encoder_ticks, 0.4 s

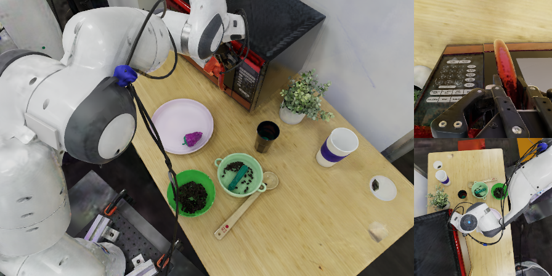R joints 10 25 0 -100 -8 142 22, 719 113 214, 27 -3 -96, 15 99 1, 25. Camera 172 -264 940, 35 29 -89, 64 -77 0
2164,2335,2044,907,1960,3663,2303,25

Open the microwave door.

2257,2210,2011,725,1878,3679,2570,0
